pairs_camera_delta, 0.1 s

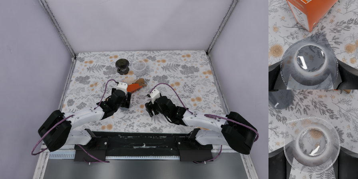R 106 101 925, -52 -26 81, 76 -58 30, 69. L -68 59 959, 27 -37 89, 95 25 -19, 69. Camera 947, -4 -50 -86

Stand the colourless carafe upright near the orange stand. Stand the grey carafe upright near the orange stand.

R: position x=+2 y=+5 z=+3 rotation rx=-1.0 ry=+1.0 rz=-0.4 grip=+18 | L: position x=-4 y=+6 z=+1 rotation rx=-1.0 ry=-1.0 rz=+0.2 grip=+18
